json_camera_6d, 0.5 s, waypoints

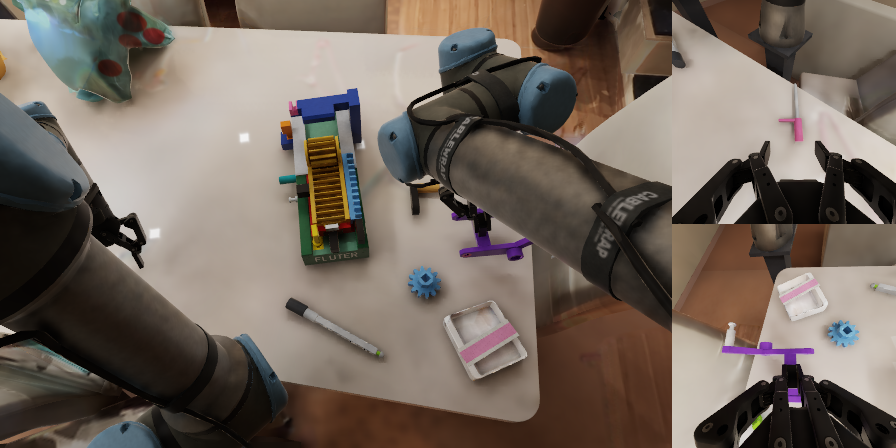R 258 -1 736, 26 77 58, -96 17 21, 15. L -410 91 795, 23 84 49, -90 37 -22, 69. Camera 758, -8 -46 -88
{"right": {"position": [0.258, -0.001, 0.736], "rotation": [-0.060, 0.611, -0.789, -0.963, 0.173, 0.207], "gripper": 0.015}, "left": {"position": [-0.410, 0.091, 0.795], "rotation": [0.366, 0.389, -0.845, -0.902, 0.372, -0.219], "gripper": 0.069}}

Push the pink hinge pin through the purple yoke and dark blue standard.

{"right": {"position": [0.258, -0.002, 0.736], "rotation": [-0.060, 0.604, -0.795, -0.962, 0.176, 0.207], "gripper": 0.000}, "left": {"position": [-0.422, 0.101, 0.789], "rotation": [0.320, 0.376, -0.870, -0.923, 0.332, -0.195], "gripper": 0.069}}
